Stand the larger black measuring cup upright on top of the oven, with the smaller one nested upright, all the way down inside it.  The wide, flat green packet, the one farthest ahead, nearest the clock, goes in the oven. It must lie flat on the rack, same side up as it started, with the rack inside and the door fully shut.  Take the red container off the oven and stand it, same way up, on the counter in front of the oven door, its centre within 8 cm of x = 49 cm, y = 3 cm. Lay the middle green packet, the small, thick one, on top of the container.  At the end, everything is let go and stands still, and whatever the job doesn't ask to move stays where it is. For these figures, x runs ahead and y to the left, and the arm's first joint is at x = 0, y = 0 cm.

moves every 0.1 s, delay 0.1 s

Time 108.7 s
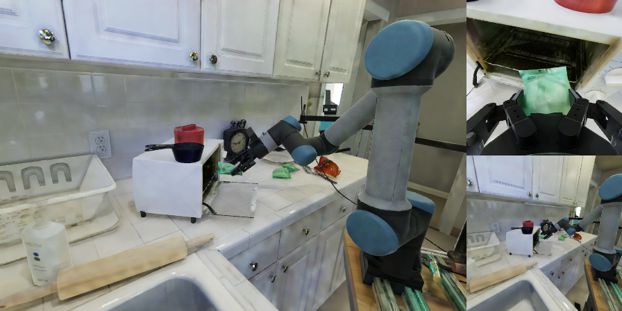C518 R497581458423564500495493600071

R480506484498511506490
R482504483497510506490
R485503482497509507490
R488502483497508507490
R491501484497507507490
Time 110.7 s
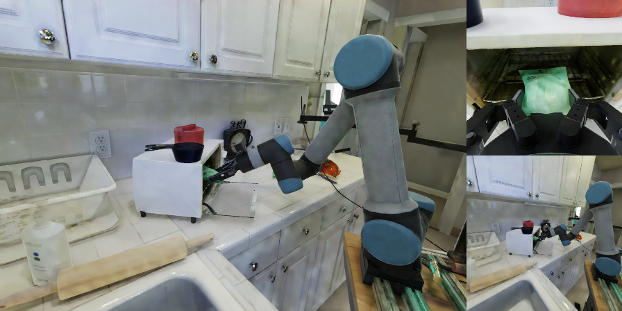C518 R481583448415550514517500599071

R488500502
R488501502
R487501502
R484502503
R486502503
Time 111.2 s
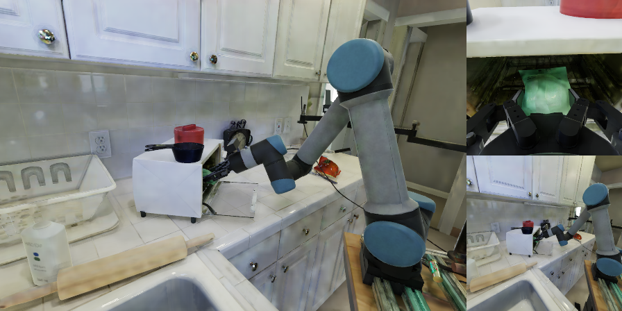C518 R475584449415550514517500599071

R488502503
R489501502
R491500502
R491501501
R492501502
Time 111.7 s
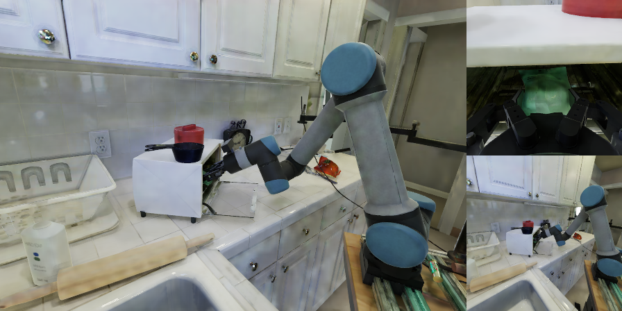C518 R471585449415550514517500599071

R491501501
R492501502
R493501501
R494501502
R494500501
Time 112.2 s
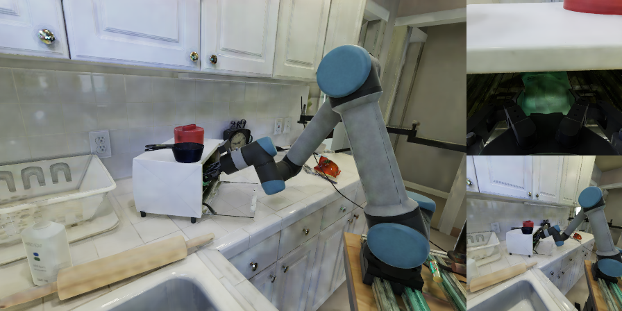C518 R468586450415550514517500599071

R494500501
R495500501
R496500501
R496500501
R496499501
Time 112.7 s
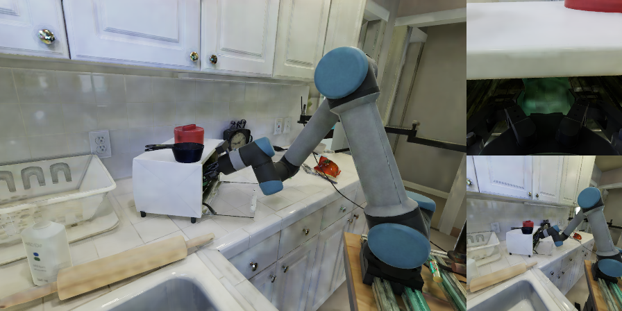C518 R466587450415550514517500599071

R496500501
R496500501
R496500501
R496500501
R496500501
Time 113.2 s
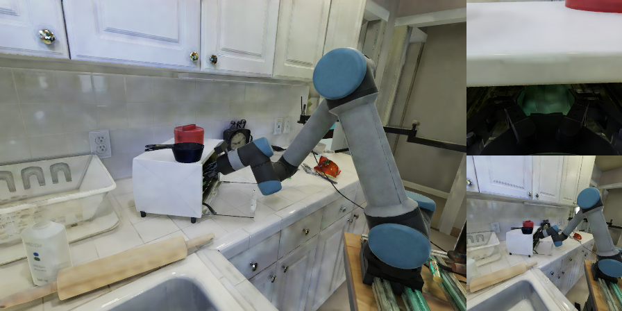C518 R465587450414550515517500599071

R496501501
R496501501
R496501500
R497501500
R498501500
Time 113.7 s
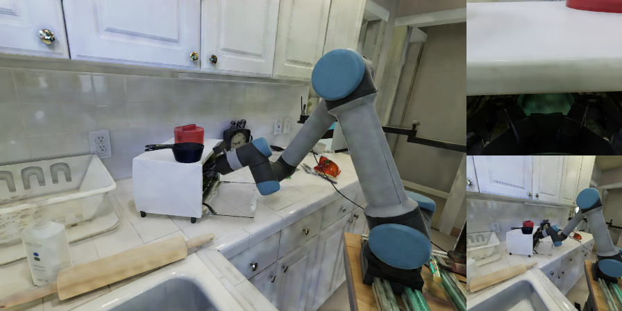C518 R464587451414550515517500599071

hold
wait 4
R499500500500500499514
R500500500500500499514
R500500500500500500514
R500499500500499500509
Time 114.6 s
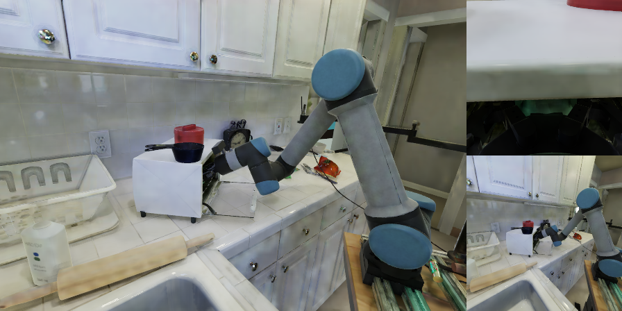C518 R463588451415550514517500599085

R517489498
R535478496
R548469494
R547469493
R550466496501501501460
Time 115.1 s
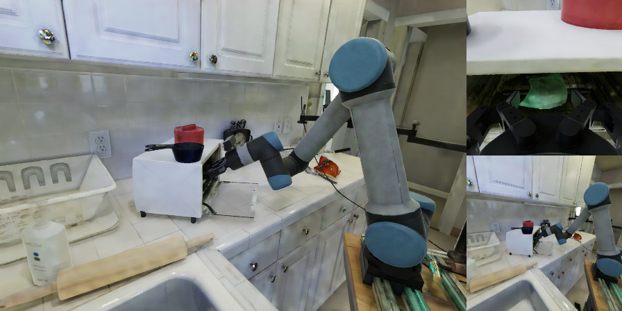C518 R477579448415551514516500599085

R553464499501501501460
R556462502500500501460
R556463501500500500460
R556463501500500500460
R556463500501500500460
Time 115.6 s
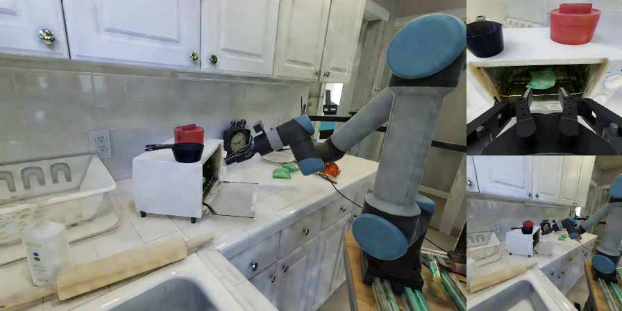C518 R502563448415551514517501599033

R535476501501500501467
R515489500501500501483
R500500500500500500494
hold
hold
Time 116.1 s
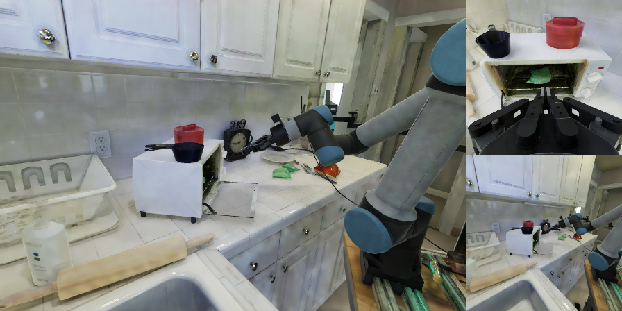C518 R511558448415551514516500599001

hold
hold
hold
R503506504
R511521513500500497499
R522541525500501495499
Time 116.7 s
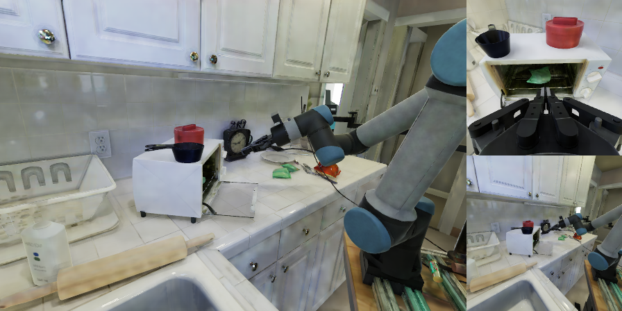C518 R512560449415551514516500599001

R532557533500501492499
R540567534500500492499
R545568530499499493499
R546564523498500495499
R541554516498500497499
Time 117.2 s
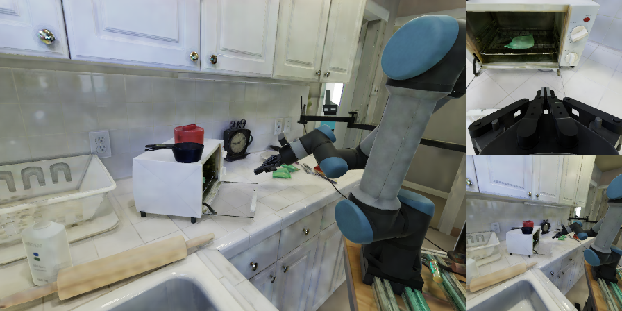C518 R530587463421560514516498599001

R532542509
R520526505498500499499
R509512501
R503503500
hold
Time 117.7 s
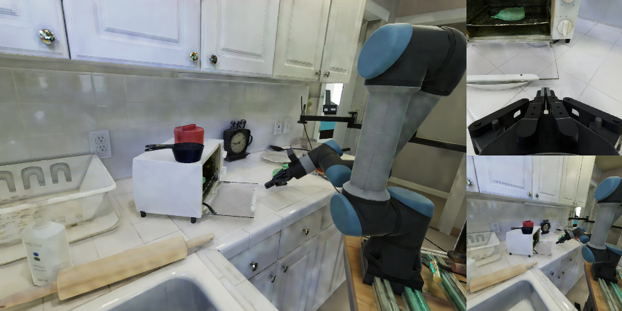C518 R539599465422562513517500599001

hold
hold
hold
R498506501
R496512501
R494517501
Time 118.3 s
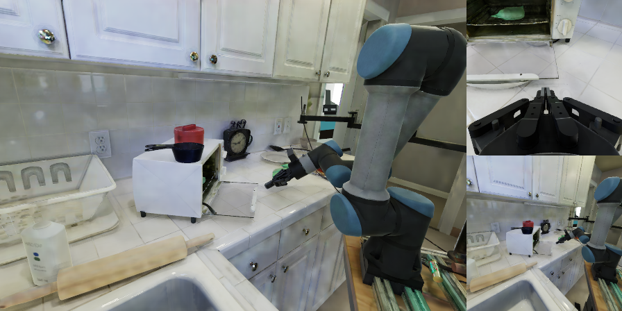C518 R538600466422562513517500599001

R495515500
R491509500
R487503500
R483501501
R483501502
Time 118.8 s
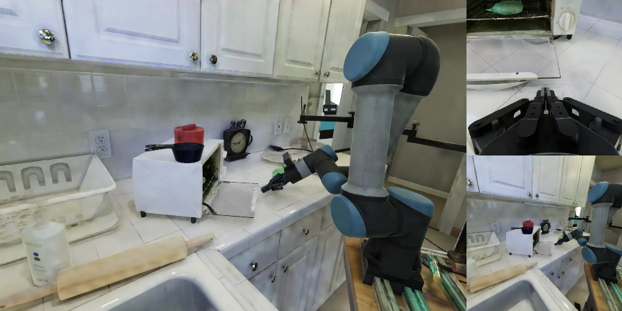C518 R534604466422562513517500599001

R488501502
R489499502
R490498502
R491489501
R496480501
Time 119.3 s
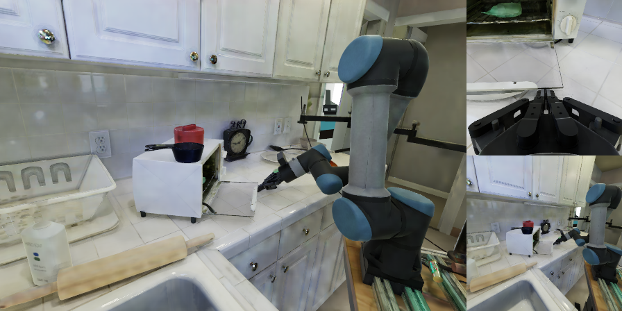C518 R529603467422562513517501599001

R494464501
R489453502
R481447503
R476448504
R468454505
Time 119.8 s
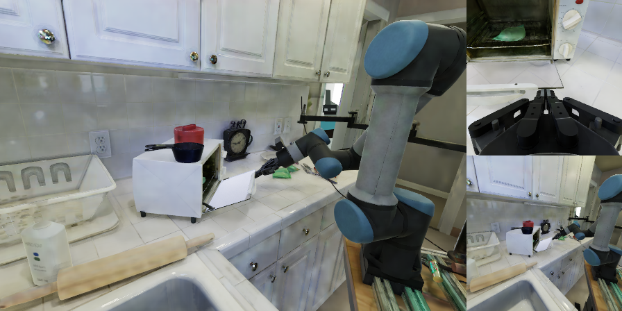C518 R524584468422562513517501599001

R464457506
R458463507
R456466507
R470480504
R487491501
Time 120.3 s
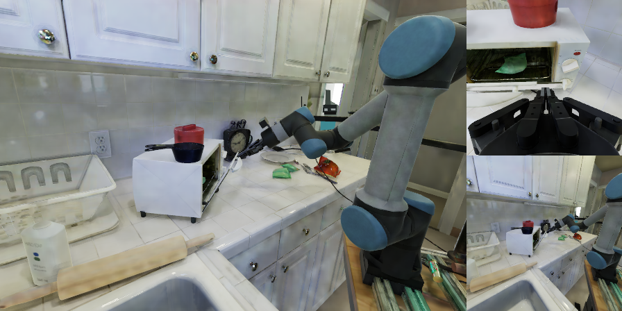C518 R506567471422562513517500599001

hold
hold
hold
hold
R490482496501503503540
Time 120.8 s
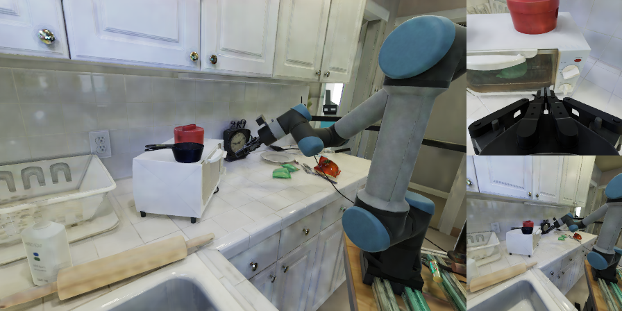C518 R506568471422562513517500599001

R481465493502506506540
R473454491503508508540
R473456492503507508540
R468459493503507509540
R464461495503508509540
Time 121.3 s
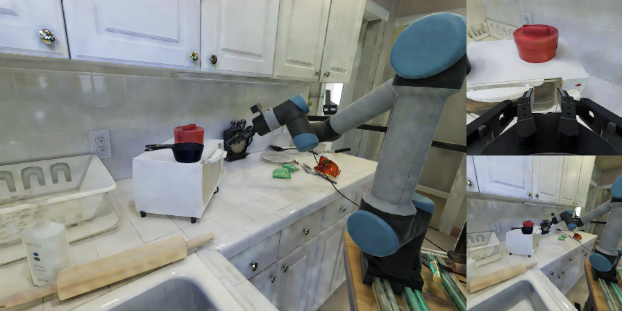C518 R496551468418552523527499596052

R457464497503508509533
R454466499503508509520
R452468500502508509507
R452469500502509509500
R470481500501505505500
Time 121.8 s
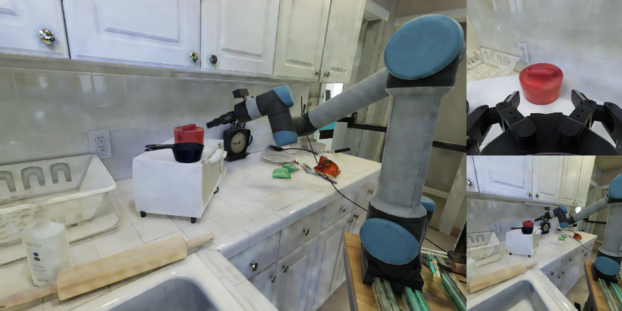C518 R475535467416539536540500592085

R487493500
hold
hold
hold
R495502502
R490504504500501500500
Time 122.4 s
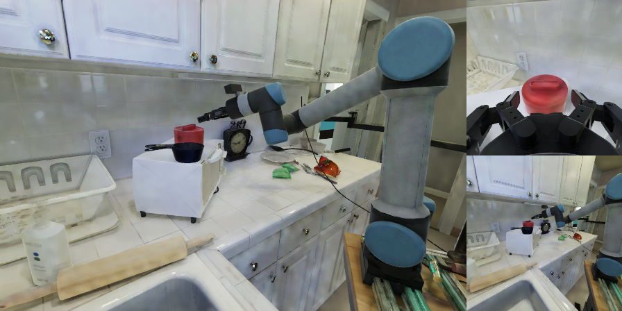C518 R472533467415538538541500591085

R486505506
R485505506
R485505506500501500500
R485505505
R490504503
